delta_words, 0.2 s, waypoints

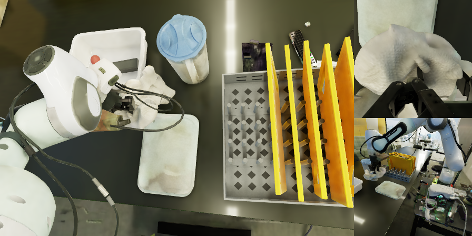R -336 654 218, 0 100 1, -100 0 0, 48. Camera 906, -23 94 26, 97 24 0

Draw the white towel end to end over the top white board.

R right 52 down 53 near 1 tipnear 5 cw 2 close 40
